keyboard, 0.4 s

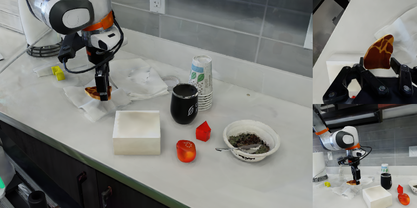R -150 569 918, 3 100 2, -4 -1 100, 63. Camera 687, 0 55 83, 100 -1 0

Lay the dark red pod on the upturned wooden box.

> d74 f11 s53 e5 x40
